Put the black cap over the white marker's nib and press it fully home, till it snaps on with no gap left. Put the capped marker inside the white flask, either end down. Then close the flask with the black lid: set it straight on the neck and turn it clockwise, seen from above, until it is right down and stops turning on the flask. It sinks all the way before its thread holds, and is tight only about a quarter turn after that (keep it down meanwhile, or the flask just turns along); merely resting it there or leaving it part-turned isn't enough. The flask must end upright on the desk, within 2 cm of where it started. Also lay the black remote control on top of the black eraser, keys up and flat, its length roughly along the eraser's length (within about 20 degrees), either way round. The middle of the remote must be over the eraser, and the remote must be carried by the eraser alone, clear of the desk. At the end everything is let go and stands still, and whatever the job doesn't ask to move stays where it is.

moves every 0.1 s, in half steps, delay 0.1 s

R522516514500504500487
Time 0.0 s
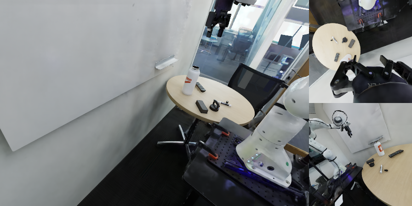C533 R580524444509600498420506441087e648457351

R543532525500508502487
R544534527500508502490
R555540537500510502500
R563544540502510502500
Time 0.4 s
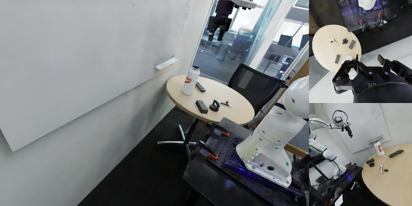C533 R585528447509600495417505445074e648457352

R570550545502510502500
R555538537504506501500
R555540537504506501500
R557542539504508501500
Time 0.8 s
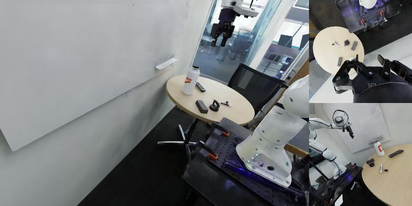C533 R593534452508600495414504450074e649457352

R566550545502510502500
R555540539502506502500
R559542539502506502500
R560542542504508501500
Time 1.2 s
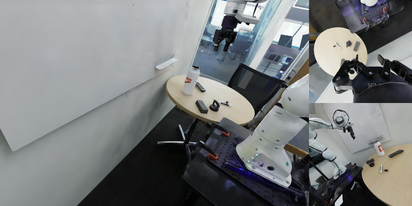C533 R602541456506600494411503455074e649457353

R568548547504510501500
R553538537502506500500
R555540539502506500500
R558544541502508500500
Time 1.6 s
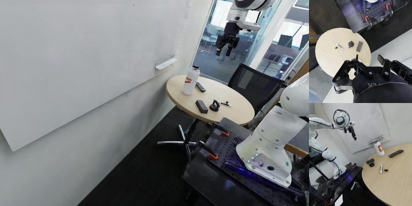C533 R610547461505600493408502460074e649457355

R568550547502510500500
R555540539502506500500
R559542539502506500500
R558544541502506500500
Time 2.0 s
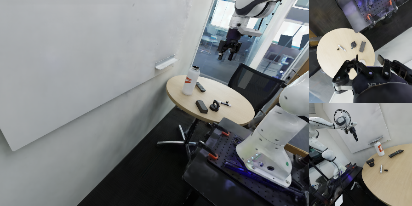C533 R618553466505600493406502465074e647457359

R568550547504510501500
R553540538502506500500
R552542542502506502500
R552546546502508502500
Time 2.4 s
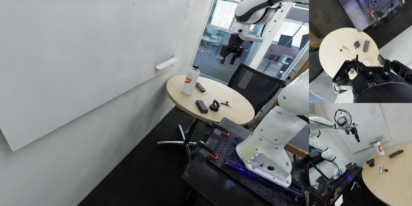C533 R627559471505600493405502470074e646457363

R555550553501508504500
R551556565501508504500
R545560576501508504500
R536556578501508504500
